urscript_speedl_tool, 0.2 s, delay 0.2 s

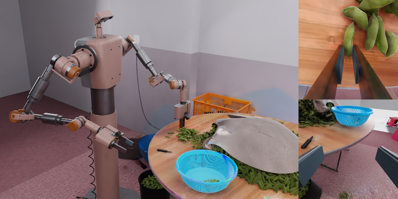R -113 762 1372, 87 36 -34, -35 -3 -93, 78. L 218 845 1804, 0 100 0, -64 0 -76, 12. Camera 859, 0 34 94, 100 0 0

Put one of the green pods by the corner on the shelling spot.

speedl(in_tool([0.000, 0.000, 0.000, 0.00, 0.00, 0.00]), a=5) # right
rq_move(0) # right
speedl(in_tool([-0.007, -0.002, -0.027, 0.00, 0.00, 0.00]), a=5) # left
rq_move(226) # left
